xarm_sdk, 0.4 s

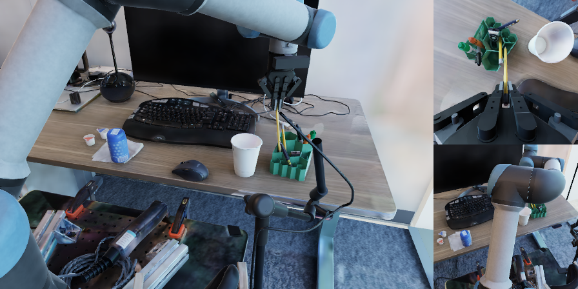R 701 -289 179, -1 0 -100, -44 90 0, 7. Camera -167 -359 561, 82 24 -53, 28 -96 0
arm.set_servo_cartesian([700.6, -288.5, 178.8, 179.7, -0.3, -153.6])
arm.set_gripper_position(66)

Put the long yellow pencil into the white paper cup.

arm.set_servo_cartesian([654.7, -235.4, 278.4, 179.9, 11.8, -153.6])
arm.set_gripper_position(0)
